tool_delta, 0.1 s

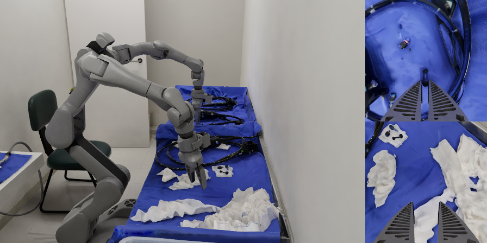R 64 718 1230, 20 96 17, 62 0 -78, 60. L 105 809 2195, 0 100 -1, -27 -1 -96, 14. Camera 835, 0 34 94, 100 0 0

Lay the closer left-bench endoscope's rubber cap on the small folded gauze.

R500500500500500500502 L500504469500500500494
